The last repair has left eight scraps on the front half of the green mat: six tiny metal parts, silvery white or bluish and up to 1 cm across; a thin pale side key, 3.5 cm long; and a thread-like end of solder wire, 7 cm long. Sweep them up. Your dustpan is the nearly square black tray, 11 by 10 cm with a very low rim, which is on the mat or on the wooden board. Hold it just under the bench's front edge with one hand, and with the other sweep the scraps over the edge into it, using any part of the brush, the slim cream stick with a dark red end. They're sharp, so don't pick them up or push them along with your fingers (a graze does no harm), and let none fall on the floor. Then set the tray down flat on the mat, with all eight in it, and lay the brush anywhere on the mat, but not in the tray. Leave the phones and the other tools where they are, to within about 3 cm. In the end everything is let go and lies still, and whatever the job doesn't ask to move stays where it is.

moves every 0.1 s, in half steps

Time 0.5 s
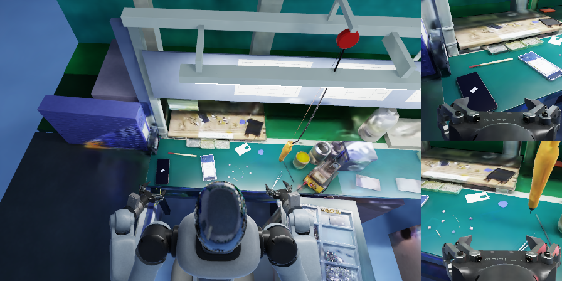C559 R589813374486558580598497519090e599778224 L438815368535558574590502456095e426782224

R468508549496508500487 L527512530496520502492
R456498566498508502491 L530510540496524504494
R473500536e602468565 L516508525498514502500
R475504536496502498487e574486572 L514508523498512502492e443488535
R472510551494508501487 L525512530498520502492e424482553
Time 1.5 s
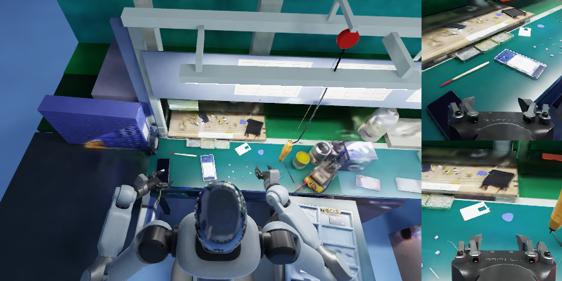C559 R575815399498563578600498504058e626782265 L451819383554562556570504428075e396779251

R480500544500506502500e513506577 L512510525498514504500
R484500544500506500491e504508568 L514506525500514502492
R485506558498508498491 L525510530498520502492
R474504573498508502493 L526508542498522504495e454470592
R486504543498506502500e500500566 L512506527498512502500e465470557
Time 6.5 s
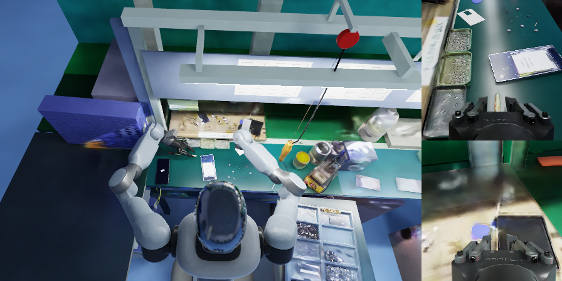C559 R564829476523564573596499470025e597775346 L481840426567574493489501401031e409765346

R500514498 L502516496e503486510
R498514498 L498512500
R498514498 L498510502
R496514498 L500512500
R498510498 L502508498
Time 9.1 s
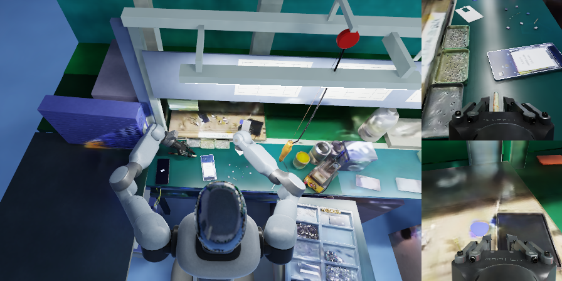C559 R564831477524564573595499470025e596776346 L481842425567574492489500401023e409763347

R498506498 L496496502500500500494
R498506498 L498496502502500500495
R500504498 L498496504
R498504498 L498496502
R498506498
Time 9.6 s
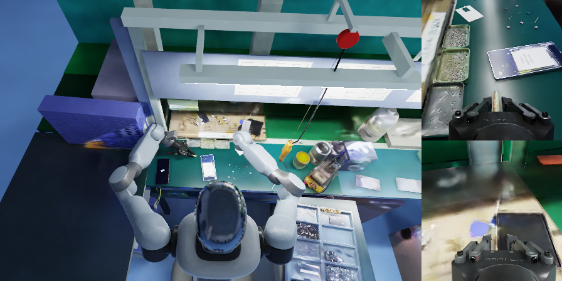C559 R564831477524564573595499470025e596776346 L481842425567574492489500401018e409763347

R500506498
R498504498
R498504496 L500498500500500500495
R498506496 L500498500500500500495
R498506498 L502498500500500500494
R500504498 L502500500500500500494
R500504498 L500500500500500500495
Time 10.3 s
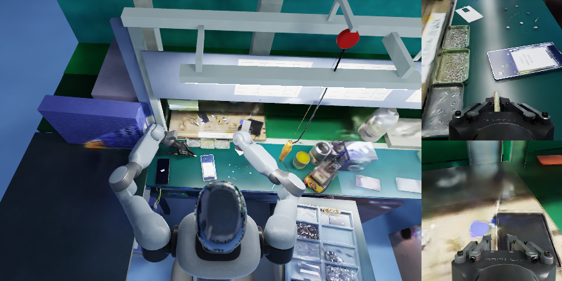C559 R564831477524564573595499470025e596776346 L481842425567574492488500401010e409763347

R498506498 L500500500500500500495
R498506498 L500500500500500500495
R500504498 L500500500500500500495
R500504498 L500500500500500500495
R498506498 L500500500500500500507
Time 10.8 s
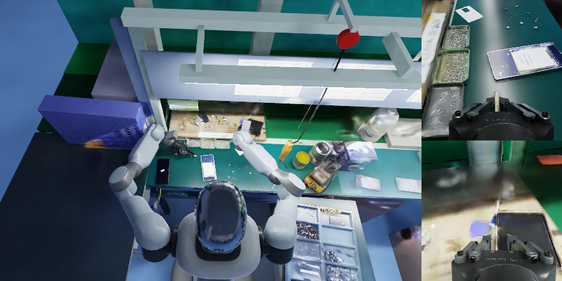C559 R564831477524564573595499470025e596776346 L481842425567574492488500401008e409763347

R498506498
R500504498
R500504498
R498506498
R498506498
R500504498
R500504498
R498506498
R498506498
R500504498
R500504498
R498506498
R498504498
R500502498
R500502498498502500487
R498502498498502500487
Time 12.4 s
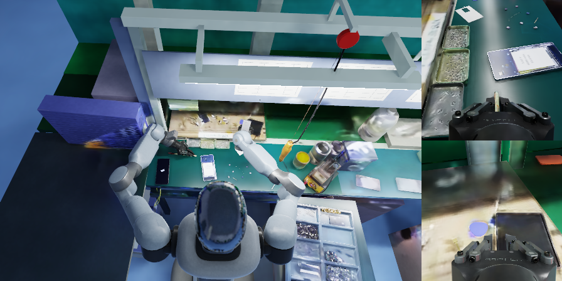C559 R565831477525564573595498469018e596776346 L481842425567574492488500401009e409763347

R496502498498500500491
R494502499
R494502499
R496502498
R496502498
R496500498500498502487
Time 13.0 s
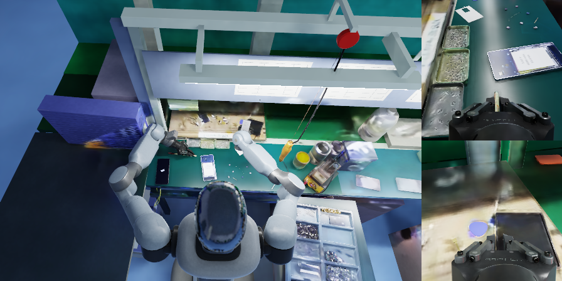C559 R565831477525564573595498469010e596776346 L481842425567574492488500401009e409763347

R496502498500498502487
R496502498500500500494
R500500500
hold
hold
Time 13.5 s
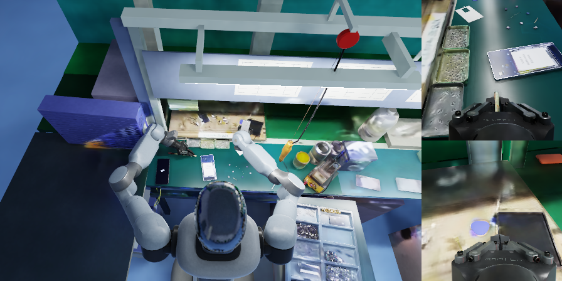C559 R564831476524564573595499470002e597776346 L481842425567574492488500401009e409762347

R501472490500498500499
R500444480500496500499
R499450462502486502499 L500482498500498500500
R493468446504478502499 L499466494500494500500e471474490
R496488432504476500499 L501454494500494500500e467470489
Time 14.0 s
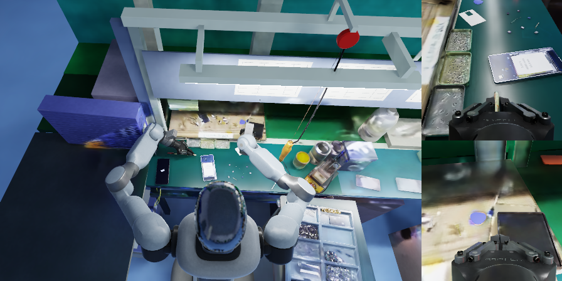C559 R564827465516566573598498480002e608775339 L480837425567574494492500400009e405760345

R488488433504476502499 L501472488500488500500
R488486433504476502499 L505486486502480500500
R490486433504474500499 L502498478500478500500
R493486462504484500499 L510496481500490498500
R495486462504486500499 L509498483500490498500
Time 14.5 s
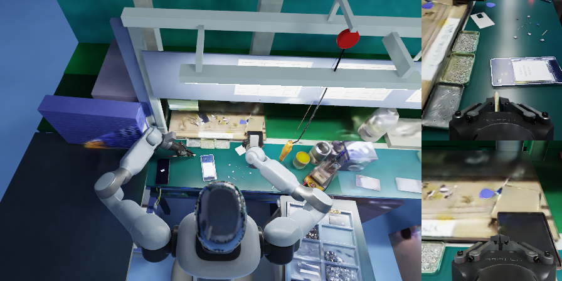C559 R562828450502566575600499499002e623772326 L480834423567574505507501400009e396759337

R493486446504480502499e553464459 L503500486500480500500
R498490432504476500499e560456449 L500502480498476500500
R495486462504486500499 L509500483500488498500
R493486462504486502499 L507500483500488498500
R494486448504478502499 L503500486500480500500
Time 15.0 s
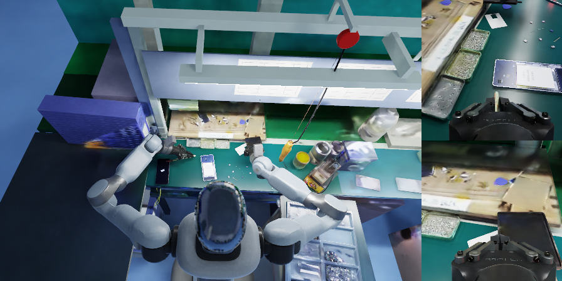C559 R561829435488566575599499516002e633765316 L479834420565574517525500403009e391759329

R500492434502476500499 L502502480500478500500
R495488462504486500499 L509500483500488498500
R493488462504486500499 L507502483498488500500
R491488447504480500499 L505500488500480500500
R498492434504476500499 L508500481500478500500
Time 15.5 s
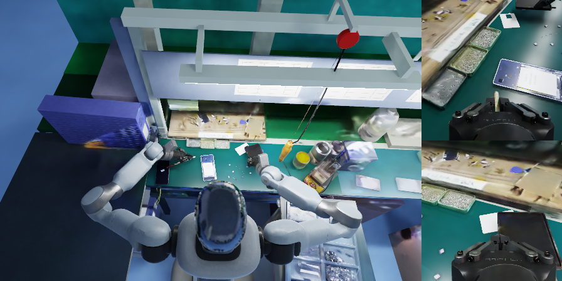C559 R560830420476566572594499533002e641756306 L480834418561574528542501409009e387760322

R495490460504484502499 L509502483498488500500
R497490462502486500499 L513500487500488498500
R491488447504480500499 L509502491500480498500
R496492434504476500499 L514504481498478500500e491498485
R495492460502486500499 L513500487500488500500e492488497
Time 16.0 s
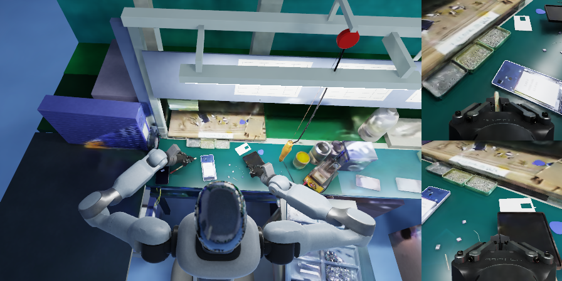C559 R559831406464566566588499548002e646747297 L482834415556574537556500417009e385762317

R497490462504486500499 L519500490500488500500
R491490447504478502499 L524500500500478500500
R498498432502476500499 L537502489500478500500
R497492462504486500499 L527500488500490498500e503496508
R495492462502486500499 L538500495500488498500e510498523
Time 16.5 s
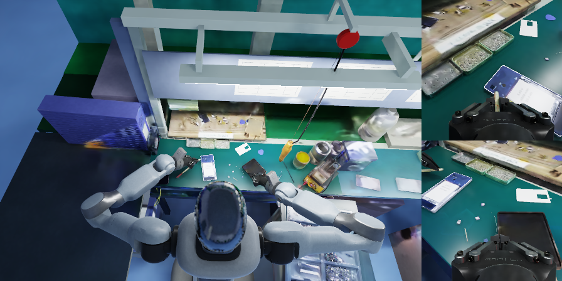C559 R558832393454565560579500561002e648739291 L487834415549574546568500427009e387764318

R491490447504478500499 L545500512500480502500
R496496434504476500499 L576500501498480498500
R495494460502486500499 L546502500500488498500
R495494462502486500499 L544504502500488500500
R491490447504478502499 L553506511500480502500e546524542
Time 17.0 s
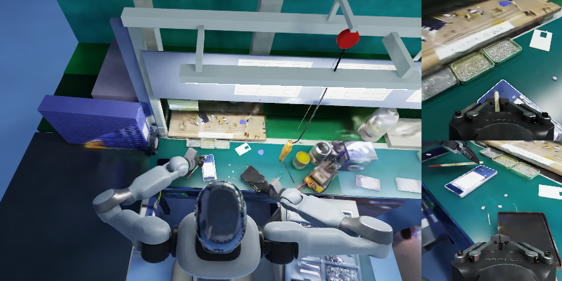C559 R557833378445565552568500573002e649731286 L500834418540574554580500440009e395771325

R496498432502476500499 L579504505498480498500e563532551
R497494462502486500499 L545498506500488500500
R495494460502484500499 L543502506500488500500
R491494445504478500499 L553504513500478500500e560522541
R494498432504476500499 L577504507500478498500e579524551
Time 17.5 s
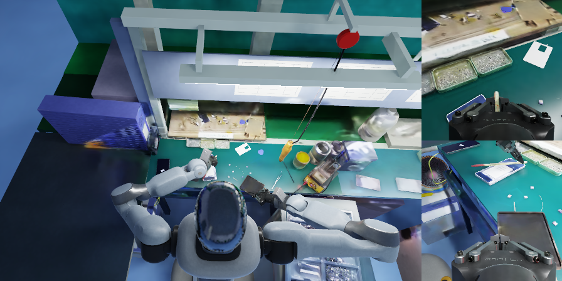C559 R556834363437565541554499584002e650725282 L515834420531574559589500454009e410778335

R495494460502484502499 L541502509500488502500
R497496462502484502499 L541502509500486500500
R493496446504478500499 L552504516500478500500e572508542
R496502432502476498499 L577506507498478498500e591506548
R495496462502486502499 L535504511500488502500
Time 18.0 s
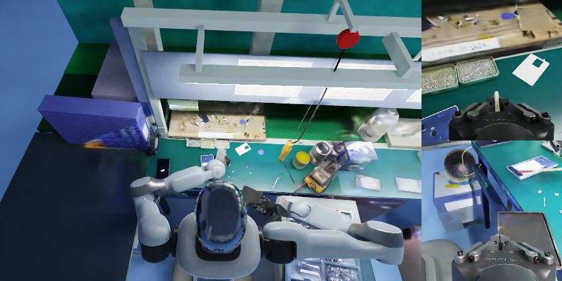C559 R555835349430565530540500592002e650721280 L529834422522574564595499468009e426781345

R498516472502486502499 L518516504500494502500
R499536464504478500499 L513530507500492502500
R499544462502478500499 L522534502500492500500e529500514
R500524482502488500499 L508526499e513490515
R502522500502494500499 L498512502
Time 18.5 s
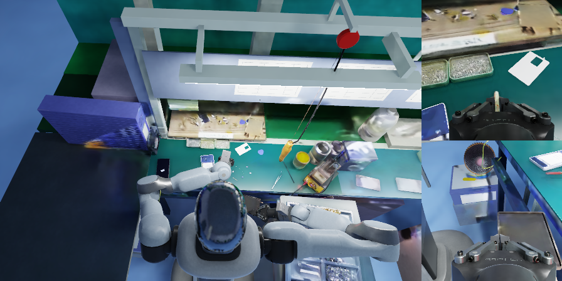C559 R555843341427565521527500596002e650725282 L532839423518574565596500473009e432782347

R499526506504494502499 L498508502
R501528508504494500499 L500510500
R503522508 L500510500
R501516508502496500499 L502510498
R499512506 L502510498e499492506
